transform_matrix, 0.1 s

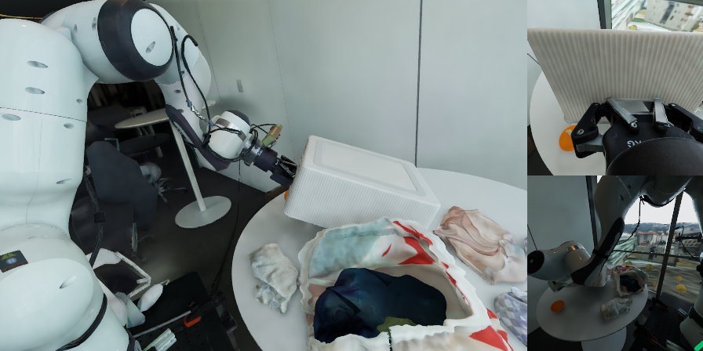R 592 257 181, 57 -51 -65, -67 -74 -1, 70. Camera 188 -392 556, 36 85 -40, 87 -46 -20
matrix: 0.478 -0.669 0.569 0.592 -0.438 -0.743 -0.506 0.257 0.761 -0.007 -0.648 0.181; gripper: 0.070

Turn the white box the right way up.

matrix: 0.594 -0.674 0.439 0.558 -0.540 -0.738 -0.404 0.261 0.597 0.003 -0.802 0.254; gripper: 0.088
